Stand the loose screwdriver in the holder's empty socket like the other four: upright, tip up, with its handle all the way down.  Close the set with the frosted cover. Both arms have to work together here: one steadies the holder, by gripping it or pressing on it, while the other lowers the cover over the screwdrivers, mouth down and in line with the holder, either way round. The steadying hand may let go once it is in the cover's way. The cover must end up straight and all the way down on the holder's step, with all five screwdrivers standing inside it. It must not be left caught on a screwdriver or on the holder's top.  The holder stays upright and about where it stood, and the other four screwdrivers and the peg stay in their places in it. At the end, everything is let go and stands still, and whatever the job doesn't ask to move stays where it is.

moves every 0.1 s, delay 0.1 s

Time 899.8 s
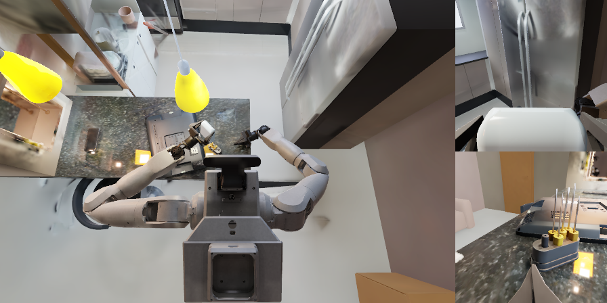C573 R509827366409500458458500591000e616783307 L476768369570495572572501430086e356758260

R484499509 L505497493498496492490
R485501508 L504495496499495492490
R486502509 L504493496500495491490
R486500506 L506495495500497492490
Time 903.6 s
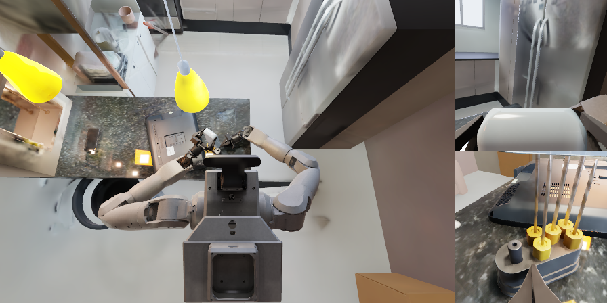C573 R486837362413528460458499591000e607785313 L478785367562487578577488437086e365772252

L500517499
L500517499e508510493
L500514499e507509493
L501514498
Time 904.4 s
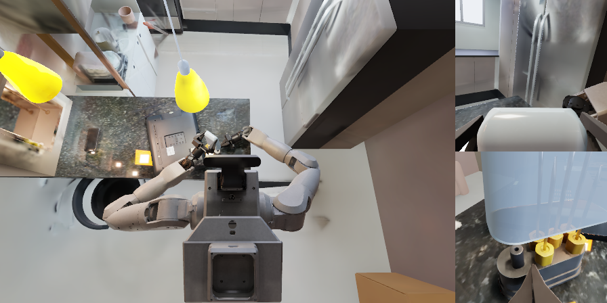C573 R486835360413527457456500590000e607785313 L478793367562488577577488437086e368776250

R523498513498501503500 L501504499
R522502514498502502500 L500503499
R517501510499501502500 L500502499
R510500506
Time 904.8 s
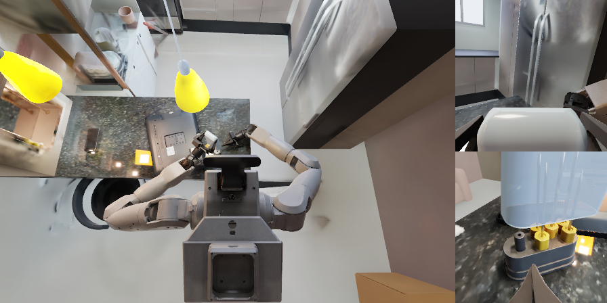C573 R493834365412522457456499590000e608784313 L478794367562487578577488437086e368777250

R508499505499501501500 L500502499
R509499506 L500502499
R510499507499501501500
R511500506
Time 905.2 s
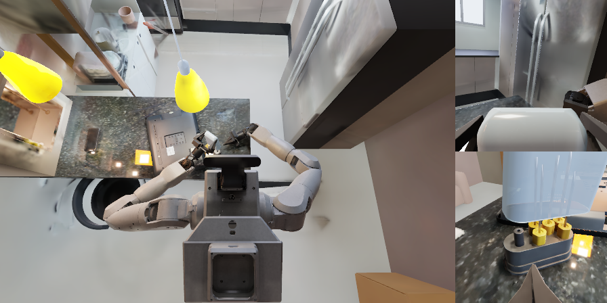C573 R495834366412520457456500590000e609784313 L478794367562488578577488437086e368777250

R511500506499501501500 L500501499
R510500507e501502496
R507500506
R503501502
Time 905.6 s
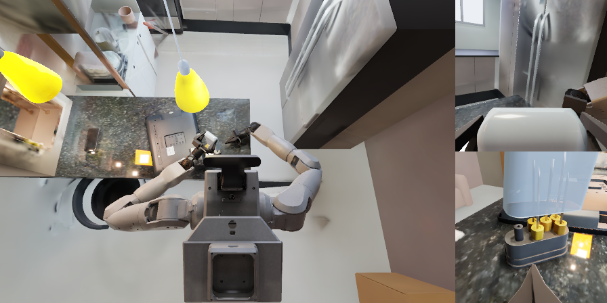C573 R498832369411518458457499590000e609784312 L478794367562488578577488437086e368777250

R502501499
R502502499
R502502500
hold
L499503499500502499490
L498505497500504499490
L497506498499503500490
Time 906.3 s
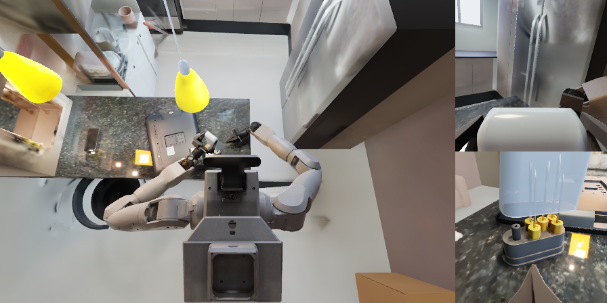C573 R498833369411518458457499590000e609784312 L478795366564486575574488434086e368776250

L497506499499503499490
L497506499500504499490
L497507500500504499490
L498504501
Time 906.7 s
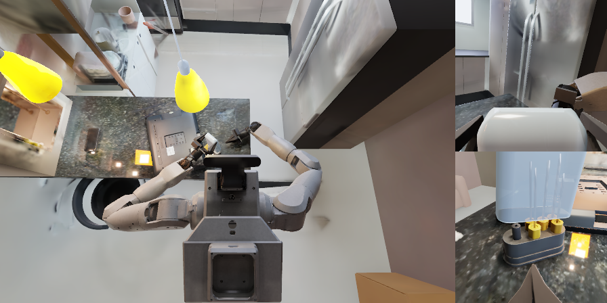C573 R498833369411518458457499590000e609784312 L478798365568486572570487430086e368776250

L498500502
L499498502
L499498502
L499498502
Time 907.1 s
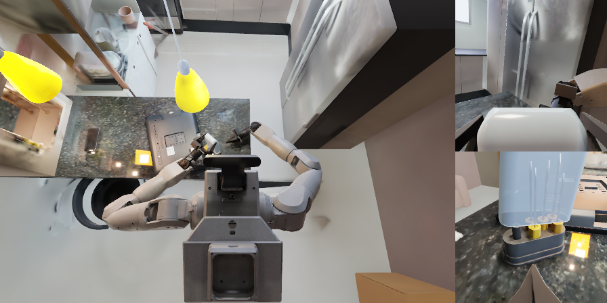C573 R498833369411518458457499590000e609784312 L477799365568486572570487430086e368776250

L499498502
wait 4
L501503500500501501490
L501506500
L500510500
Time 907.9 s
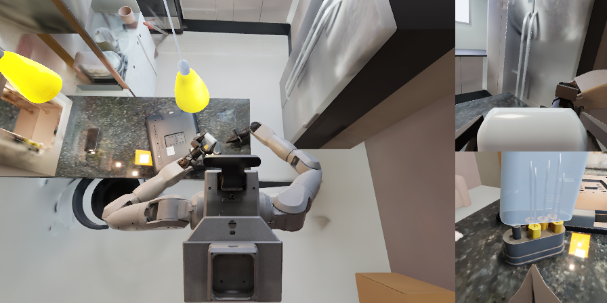C573 R498833369411518458457499590000e609784312 L477798365569486571570487430086e368776251

L500512500
L498511499
L498507497
L498507497
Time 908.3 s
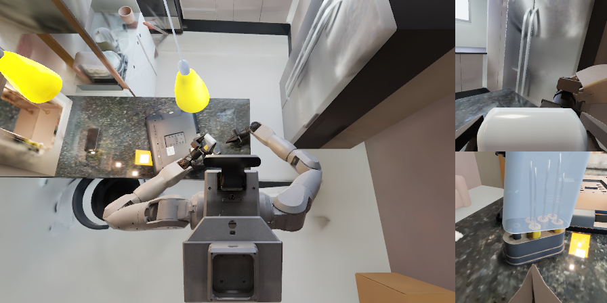C573 R498833369411518458457499590000e609784312 L476802366569487572570486430086e368776250

L499507497
L499506496
L500507496
L502506495501501501490
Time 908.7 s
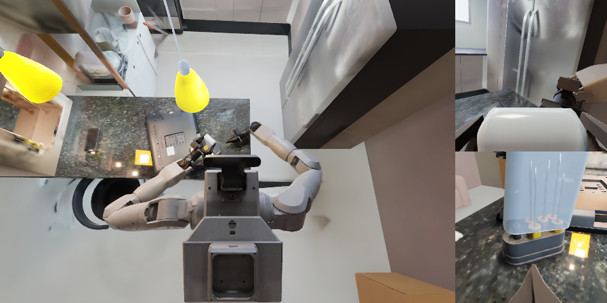C573 R498833369411518458457499590000e609784312 L476803365569486571570487430086e368776250

L504505494
L506503493502500502490
L507503493502500503490
L506504494
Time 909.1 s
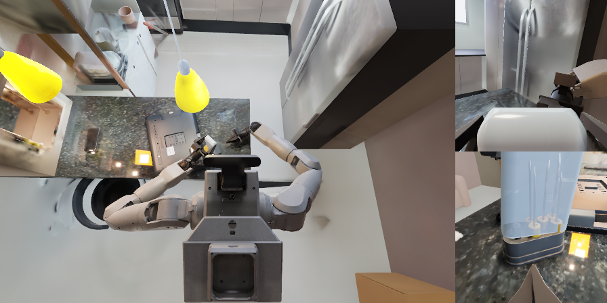C573 R498833369411518458457499590000e609784312 L477804363570486570570491429086e369777250

L506503494502500502490
L506504494503500503490
L505504495502500502490
L504505496502500503490
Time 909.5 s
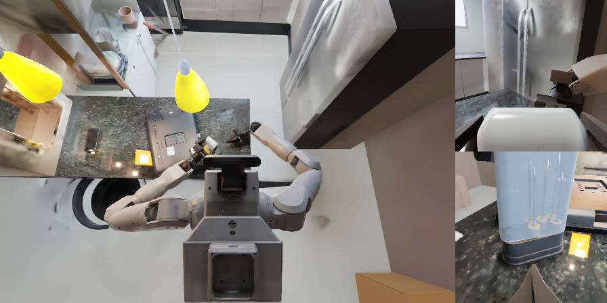C573 R498833369411518458457499590000e609784312 L479805362570486570570495429086e369778249

L504506496503500504490
L502505497502500503490
L501504498
L500503498
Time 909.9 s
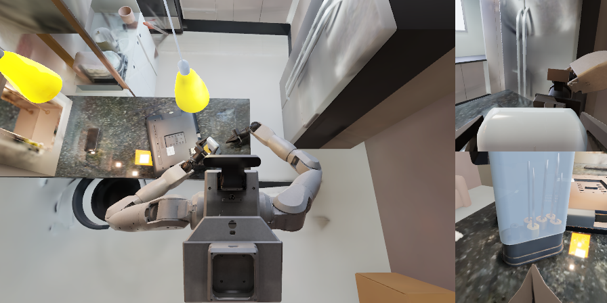C573 R498833369411518458457499590000e609784312 L480805361571486569570500429086e370778249

L500503499
L500504499
L500504499
L500503498
L501502499
hold
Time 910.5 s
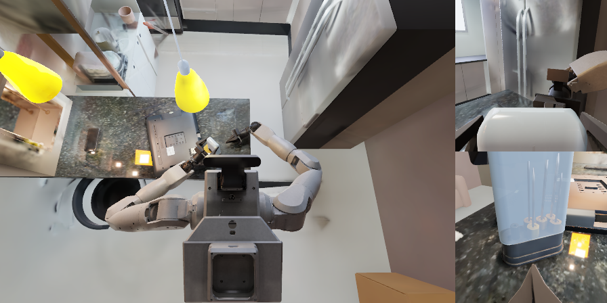C573 R498833369411518458457499590000e609784312 L480805361571486569570500429086e370778249

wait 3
L500500500
L500499501
L501499501500499500490
L501499502
L501499502
L501499502500498500490
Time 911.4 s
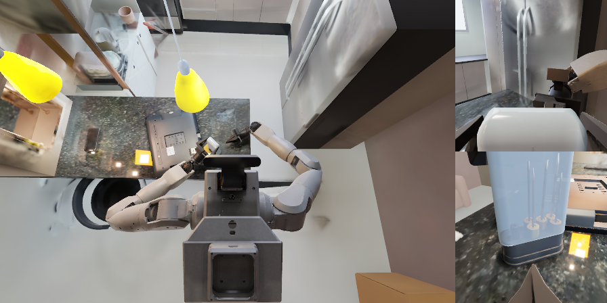C573 R498833369411518458457499590000e609784312 L481805361570486570571500429086e370779248

L501500502
L501500502
L501499500
L500498501
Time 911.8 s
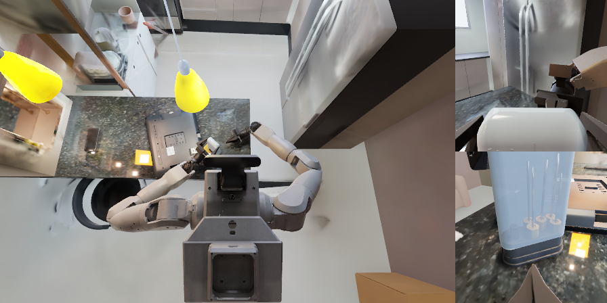C573 R498833369411518458457499590000e609784312 L481807362569488571572500430086e371780248

L500497501
L501496501
L501495500
L501495500
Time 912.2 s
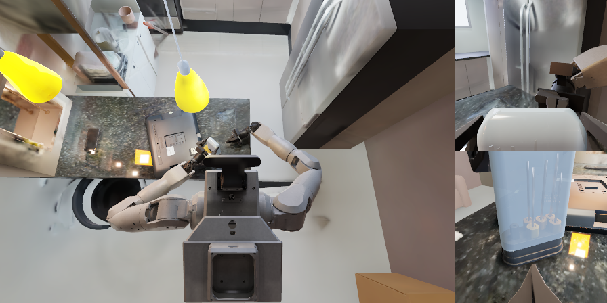C573 R498833369411518458457499590000e609784312 L481808362569488572572500431086e371780248

L500496500
L500497501
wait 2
L500503500500501499490
L500507500
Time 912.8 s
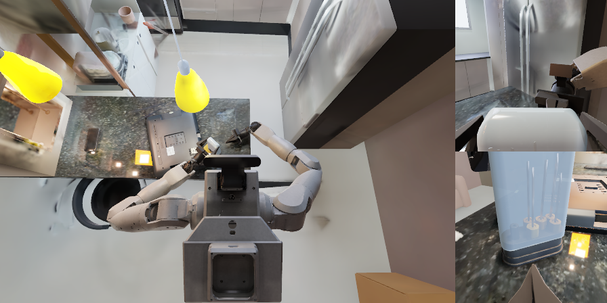C573 R498833369411518458457499590000e609784312 L481807361569487571572500430086e371780248

L500506500
L500506501
L500505501
L500503501
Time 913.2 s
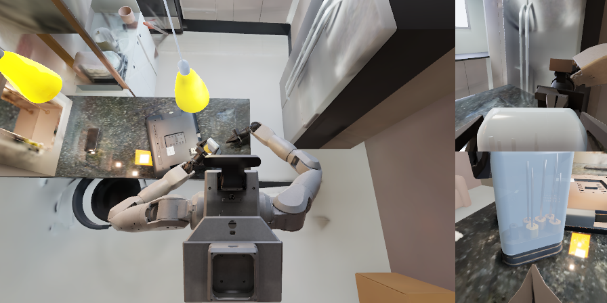C573 R498833369411518458457499590000e609784312 L480810361569487571572499430086e372781248

L501503501
L500504501
L501505501
L501504500
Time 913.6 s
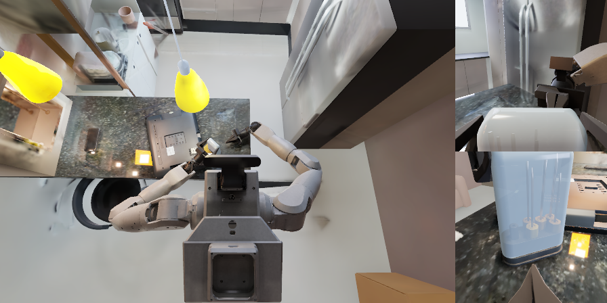C573 R498833369411518458457499590000e609784312 L480811361569487571572499430086e373781248

L501502500
L500502500
L500502500
L500502500
L501502500
hold
L500501500500500501514
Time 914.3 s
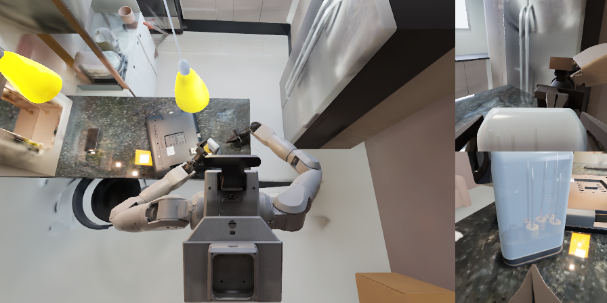C573 R498833369411518458457499590000e609784312 L480811361569486571572499430086e373782248

hold
hold
hold
hold
